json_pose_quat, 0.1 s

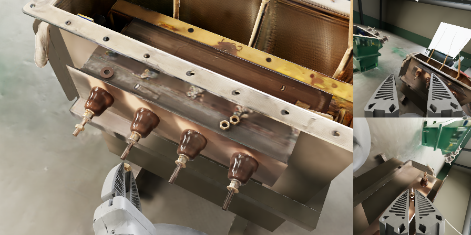R 463 80 791, 83 19 -53, 34 57 75, 17. L 353 263 976, 93 0 -37, 13 -94 32, 119. Camera 246 -39 1433, 47 5 -88, 10 -100 0
{"right": {"position": [0.463, 0.080, 0.791], "rotation": [0.388, 0.356, 0.798, 0.295], "gripper": 0.017}, "left": {"position": [0.353, 0.263, 0.976], "rotation": [0.097, 0.816, 0.147, 0.551], "gripper": 0.119}}

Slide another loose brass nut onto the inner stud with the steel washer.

{"right": {"position": [0.464, 0.083, 0.787], "rotation": [0.406, 0.322, 0.806, 0.287], "gripper": 0.012}}
